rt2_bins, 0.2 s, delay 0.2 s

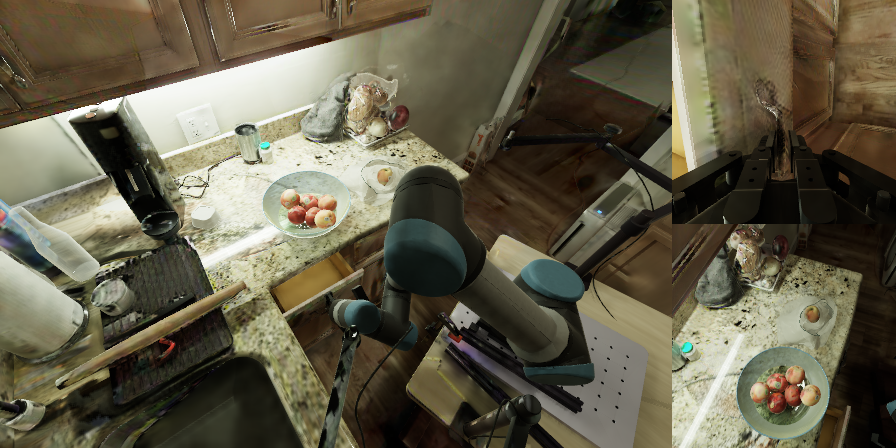R 436 261 -116, 50 -15 -85, -81 25 -53, 12. Camera 153 578 832, 41 -49 -77, -77 -64 0

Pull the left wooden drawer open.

0 103 136 128 128 128 128 221
